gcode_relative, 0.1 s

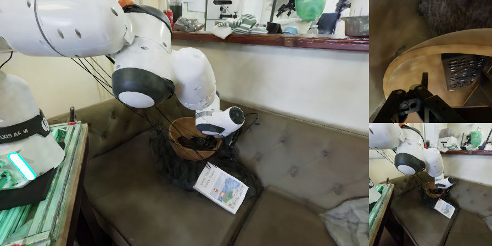R 636 228 -160, 1 68 -73, -73 -49 -47, 70. Camera 254 -492 391, 29 82 -49, 94 -34 -1

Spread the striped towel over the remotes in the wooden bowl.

G91 G1 X-0.1 Y-3.7 Z21.9 A-0.6 B0.3 C0.2 S87.8
